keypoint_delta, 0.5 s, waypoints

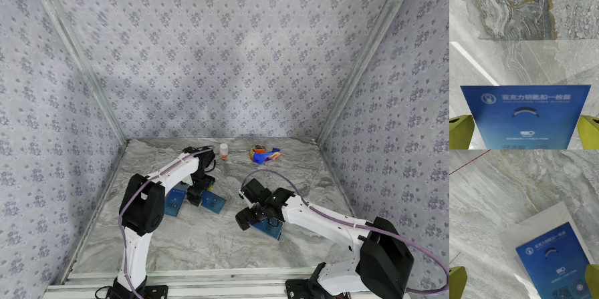R 119 726 322, -15 95 29, 85 -3 52, 90. L -80 750 417, 10 99 -10, 47 4 88, 75. Camera 811, 1 73 68, 100 -1 0

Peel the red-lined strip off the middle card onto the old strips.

R393539494608468634527473494 L514540501484497511537502514
